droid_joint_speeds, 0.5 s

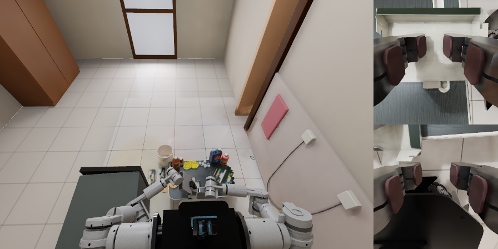R joints 135 -86 4 86 49 -87 -97, 318 -126 22, -7 1 -100, -5 -100 0, 60. L joints -107 -99 146 -72 -27 68 39, 427 -57 18, -2 -47 -88, -100 5 0, 40. Camera -86 66 1549, 65 -3 -76, -3 -100 2

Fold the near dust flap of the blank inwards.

[0.03, -0.02, 0.01, -0.03, 0.03, -0.01, -0.02, 0.41, 0.00, 0.00, 0.00, 0.00, 0.00, 0.00, 0.00, 0.60]
